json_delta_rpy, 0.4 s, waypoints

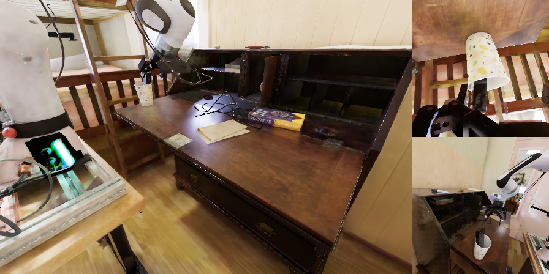R 423 107 150, -4 73 -68, -99 7 13, 83. Camera -32 -633 276, 65 59 -47, 66 -75 -2

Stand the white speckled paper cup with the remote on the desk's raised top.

{"arm": {"position": {"x": 14.5, "y": 88.6, "z": -71.4}, "rotation": {"roll": 2.3, "pitch": -8.2, "yaw": 5.6}}}
